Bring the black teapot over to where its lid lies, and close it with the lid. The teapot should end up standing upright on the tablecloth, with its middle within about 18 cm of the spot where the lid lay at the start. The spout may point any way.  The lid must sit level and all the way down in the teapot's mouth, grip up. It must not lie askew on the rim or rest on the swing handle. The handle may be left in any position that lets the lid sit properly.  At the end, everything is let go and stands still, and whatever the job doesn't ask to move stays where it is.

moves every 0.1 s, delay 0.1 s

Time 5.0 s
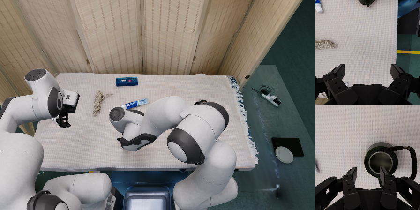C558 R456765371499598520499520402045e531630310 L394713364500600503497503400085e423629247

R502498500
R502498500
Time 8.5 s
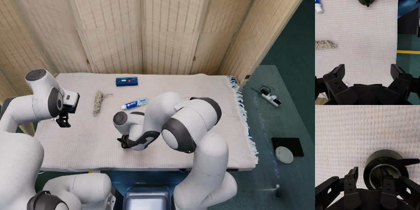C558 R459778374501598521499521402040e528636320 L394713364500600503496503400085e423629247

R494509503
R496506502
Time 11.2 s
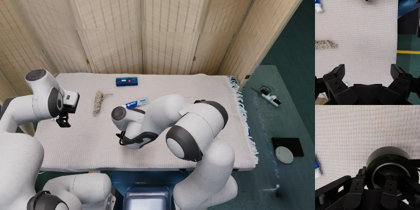C558 R458767375500598521499521402009e531631313 L394713364500600503497503400085e423629247

R496503500
R495502501
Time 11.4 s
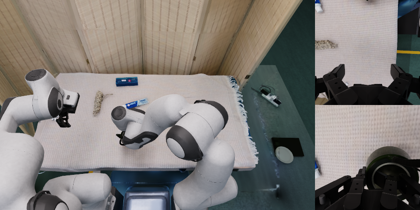C558 R458767374501598521499521402009e531631313 L394713364500600503497503400085e423629247

R496502503
R497501503
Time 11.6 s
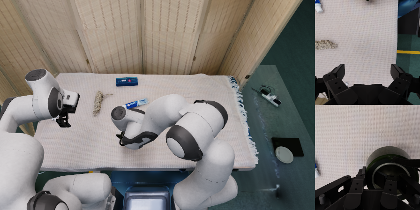C558 R458768374501598520499520402009e531631313 L394713364500600503497503400085e423629247

R498501503
hold
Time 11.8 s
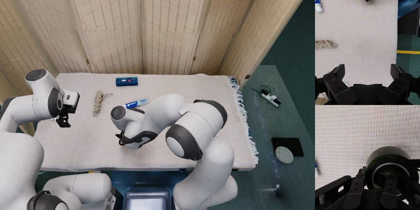C558 R457768375500598520499520402009e530632314 L394713364500600503497503400085e423629247

hold
hold
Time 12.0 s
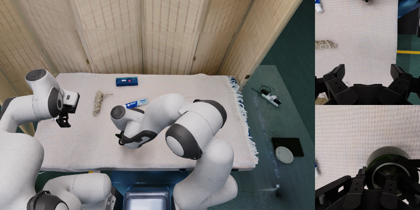C558 R457768375500598520499520402009e530632314 L394713364500600503497503400085e423629247

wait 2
R511499506
R522499512
R534499518
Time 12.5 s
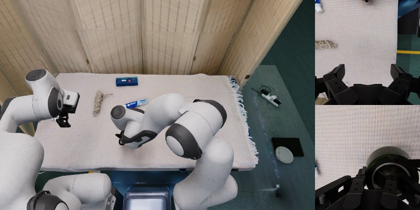C558 R457768375500598520499520402009e531632314 L394713364500600503497503400085e423629247

R543499522
R546498521
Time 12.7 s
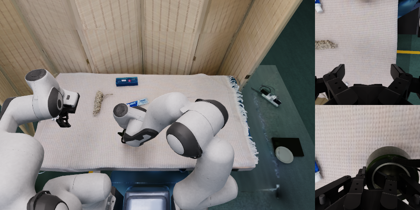C558 R462768379501598519500519402009e532632315 L394713364500600503497503400085e423629247

R547497520
R547495518
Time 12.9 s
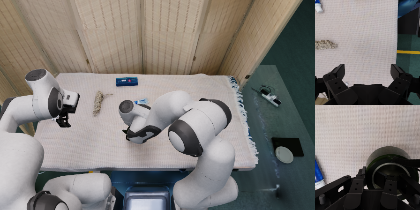C558 R468769383502598518499518402009e534632316 L394713364500600503497503400085e423629247

R546494517
R547493517503500502491
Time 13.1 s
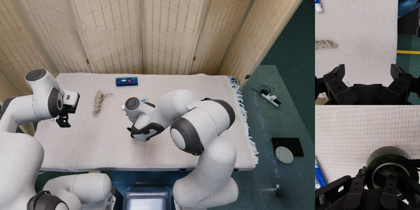C558 R475770387501598518499518402009e536632317 L394713364500600503497503400085e423629247

R547492517503500502491
R547492516
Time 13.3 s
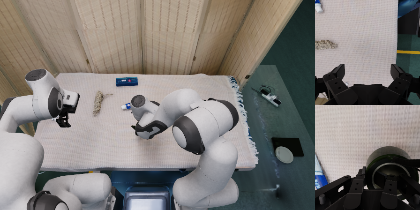C558 R481770391501598518499518402009e538632317 L394713364500600503497503400085e423629247

R547492516
R546493516
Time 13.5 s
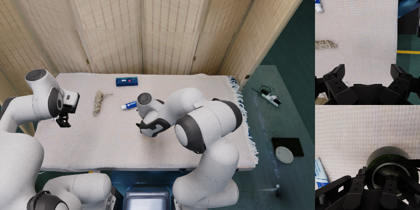C558 R488770394501598518499518402009e540632317 L394713364500600503497503400085e423629247

R545493517
R545493517
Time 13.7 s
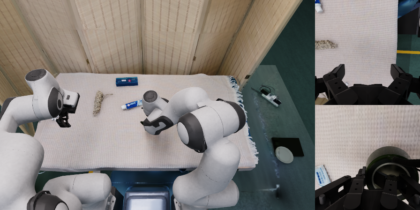C558 R495770398501598518499518402009e542631317 L394713364500600503497503400085e423629247

R545494517
R544494518
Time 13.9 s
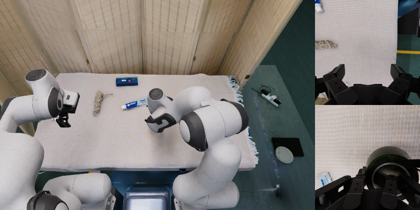C558 R501770401501598518499518402009e544631317 L394713364500600503497503400085e423629247

R544494519
R543495520
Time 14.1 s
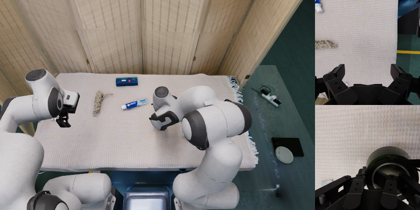C558 R508769404501598518499518402009e546631318 L394713364500600503497503400085e423629247

R542495522
R541496524
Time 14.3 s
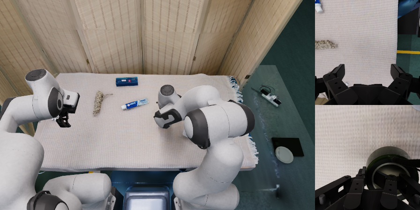C558 R515769407501598519499519402009e548631318 L394713364500600503497503400085e423629247

R540497525
R539499526
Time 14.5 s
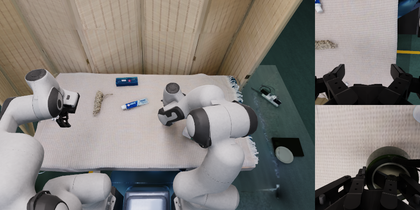C558 R522768410501598519499519402009e550632318 L394713364500600503497503400085e423629247

R539501527
R539503527
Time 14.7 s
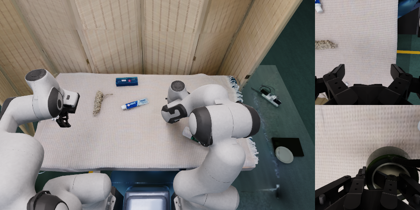C558 R529768414501598520500520402009e552632318 L394713364500600503497503400085e423629247

R539503527
R540503527
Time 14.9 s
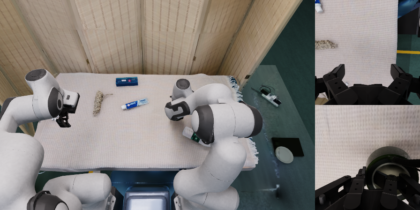C558 R535768417501598520500520402009e555633320 L394713364500600503497503400085e423629247

R540502527
R541502527
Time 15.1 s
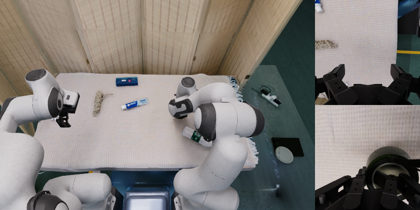C558 R541768421500598520499520402009e557634322 L394713364500600503497503400085e423629247

R540505527
R540508527
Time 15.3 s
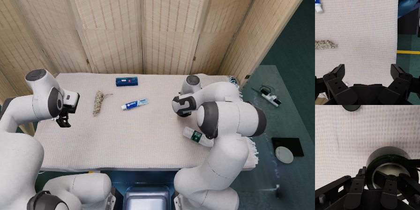C558 R548768425500598520499520402009e560636323 L394713364500600503497503400085e423629247

R536510525
R528517521
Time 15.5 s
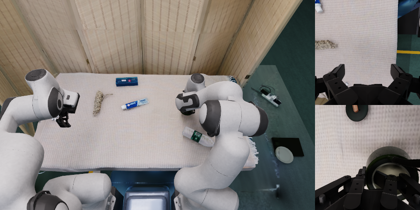C558 R554769428500598520499520402009e562637325 L394713364500600503497503400085e423629247

R519522516
R512523512
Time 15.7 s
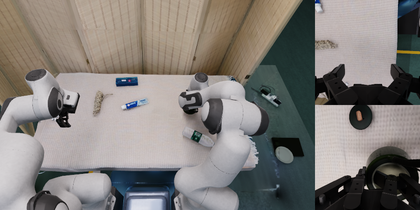C558 R559771431500598520499520402009e565640328 L394713364500600503497503400085e423629247

R508521510
R505514509
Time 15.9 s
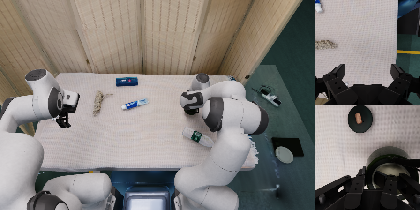C558 R561775431499598519498519402009e567642330 L394713364500600503497503400085e423629247

R503511509
R502509508502499498491
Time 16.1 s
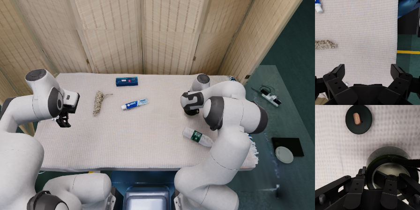C558 R562777432499598518498518402009e568644332 L394713364500600503497503400085e423629247

R501508507502499498491
R501508506503499498491
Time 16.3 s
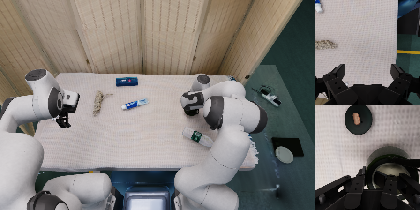C558 R562779432498598518498518402009e568645333 L394713364500600503497503400085e423629247

R501509506503499498491
R501509506503499498491
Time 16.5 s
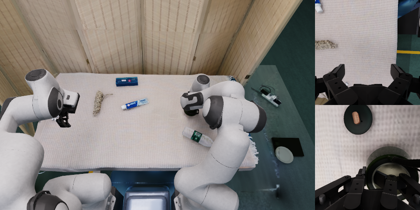C558 R562780432498598518498518402009e568646333 L394713364500600503497503400085e423629247

R501508506503499498491
R501505506503499498491
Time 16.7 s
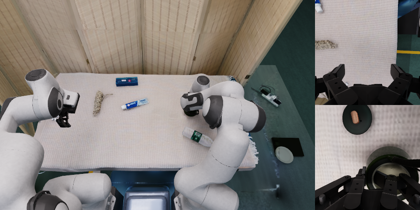C558 R562782432498598518498518402009e568646334 L394713364500600503497503400085e423629247

R501502506503499498491
R501500506503499498491
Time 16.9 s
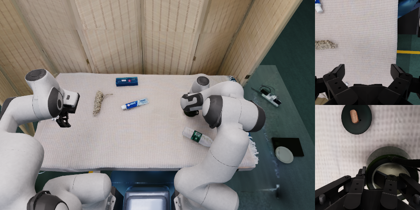C558 R562783432498598518498518402009e568647335 L394713364500600503497503400085e423629247

R501499506503499498491
R501499506503499498536
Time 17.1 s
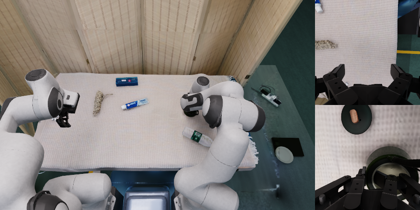C558 R562783432498598518498518402009e568647335 L394713364500600503497503400085e423629247

R501499504502500498536
R500500502501501499536
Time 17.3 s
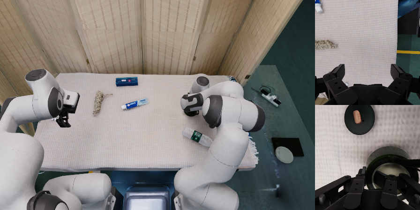C558 R562782433499598520500520402020e568647335 L394713364500600503497503400085e423629247

R500500501501501499525
R499501499500501500514
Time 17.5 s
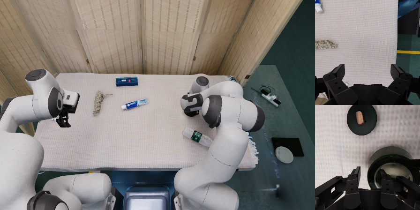C558 R562782434500598520500520402037e568647335 L394713364500600503497503400085e423629247

R500502498
R500502497
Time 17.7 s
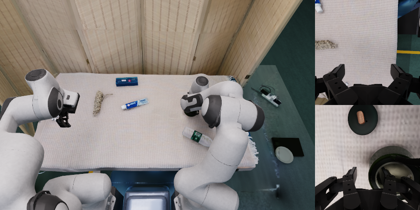C558 R562782434500598521500521402045e567647335 L394713364500600503497503400085e423629247

R500502497
R500502497
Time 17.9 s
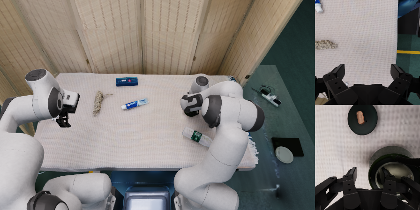C558 R562782434500598521500521402045e567647335 L394713364500600503497503400085e423629247

R500502498
R500501498
hold
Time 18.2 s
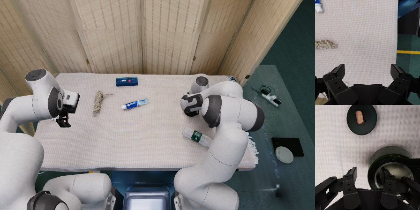C558 R562782434500598520500520402045e567647335 L394713364500600503497503400085e423629247

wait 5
R500485496
R500471493
R503450489
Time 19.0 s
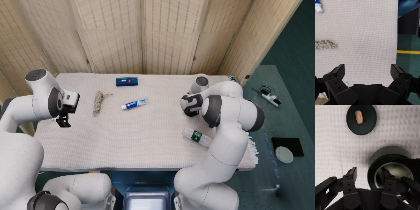C558 R562782434500598521499521402045e568647335 L394713364500600503497503400085e423629247

R506433485
R519442488495496500495
